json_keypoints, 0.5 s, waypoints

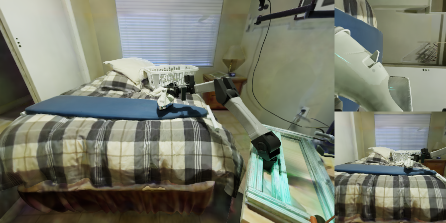R 652 -214 275, 76 65 -7, 5 5 100, 26. Camera 129 558 572, 48 -75 -46, -84 -54 1
{"arm": {"points": [560.7, -292.2, 282.8, 650.4, -215.5, 251.7, 652.7, -213.2, 297.3]}}

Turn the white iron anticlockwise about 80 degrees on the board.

{"arm": {"points": [559.9, -294.6, 250.8, 647.1, -213.8, 231.7, 648.8, -213.4, 251.6]}}
